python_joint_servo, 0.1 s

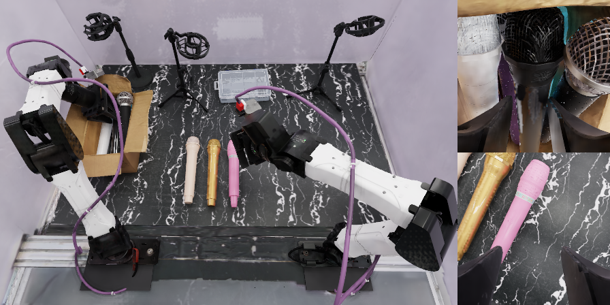R joints 49 76 61 -32 15 17, 251 -62 165, 62 32 -72, 45 -89 -1, 62. L joints 22 121 106 -66 29 15, 410 391 109, 32 -40 -86, 0 -90 43, 38. Camera -131 -17 834, 49 2 -87, 1 -100 -2
right.servo_j([0.863, 1.322, 1.059, -0.564, 0.260, 0.300])
right.gripper.move(0.062)
left.servo_j([0.382, 2.107, 1.858, -1.151, 0.515, 0.263])
left.gripper.move(0.038)

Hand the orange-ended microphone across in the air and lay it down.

left.servo_j([0.366, 2.084, 1.803, -1.075, 0.501, 0.237])
left.gripper.move(0.037)
